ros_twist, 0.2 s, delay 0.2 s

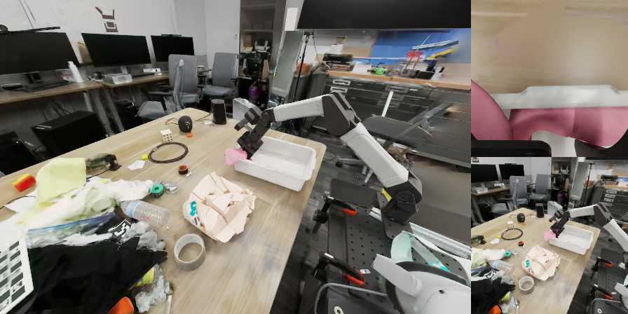R 551 -138 54, 48 -1 -88, -4 -100 -1, 68. Camera 307 530 541, 36 -73 -58, -89 -46 2

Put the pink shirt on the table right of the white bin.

twist: {linear: {x: 0.004, y: 0.000, z: -0.008}, angular: {x: 0.00, y: 0.00, z: 0.00}}
gripper: {position: 0.028}
